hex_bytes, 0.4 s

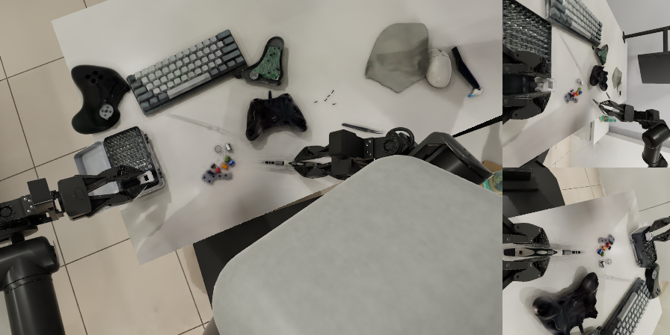R 115 799 140, -66 75 4, 6 0 100, 14. L -252 759 97, 84 42 35, 38 0 -92, 23. Camera 833, 0 99 16, 100 0 0

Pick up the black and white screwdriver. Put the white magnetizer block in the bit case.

7D680582D800800800FFF7D07F68277DB7F9829FFF
